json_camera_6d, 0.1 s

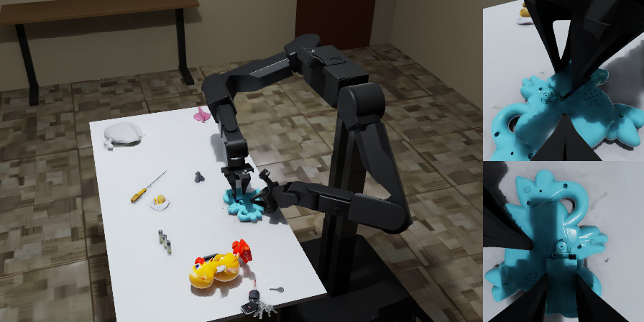R -8 109 1877, 7 93 35, -96 16 -24, 28. L 42 136 1861, -81 19 55, 40 -51 76, 0. Camera 1202, 0 -83 -56
{"right": {"position": [-0.008, 0.109, 1.877], "rotation": [0.279, 0.316, -0.907, -0.958, 0.164, -0.237], "gripper": 0.028}, "left": {"position": [0.042, 0.136, 1.861], "rotation": [-0.423, -0.841, -0.337, 0.399, -0.507, 0.764], "gripper": 0.000}}

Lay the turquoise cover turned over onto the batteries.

{"right": {"position": [-0.009, 0.110, 1.877], "rotation": [0.278, 0.311, -0.909, -0.958, 0.163, -0.237], "gripper": 0.023}, "left": {"position": [0.051, 0.163, 1.872], "rotation": [-0.486, -0.818, -0.308, 0.391, -0.519, 0.760], "gripper": 0.000}}
